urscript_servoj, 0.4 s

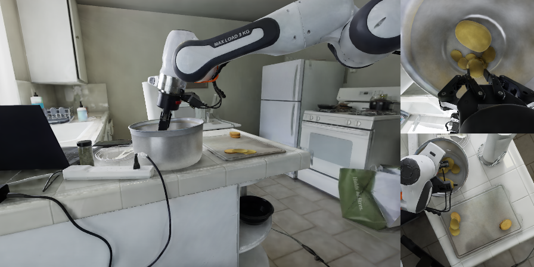R joints 14 47 10 -60 -8 124 -26, 789 286 80, 26 11 -96, -73 67 -12, 45. Camera 219 692 243, 67 -71 -21, -73 -68 -3
servoj([0.2452, 0.8200, 0.1696, -1.0532, -0.1455, 2.1558, -0.4469])
rq_move(125)

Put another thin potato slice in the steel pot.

servoj([0.2667, 0.8702, 0.1518, -1.0084, -0.1614, 2.1923, -0.4097])
rq_move(153)
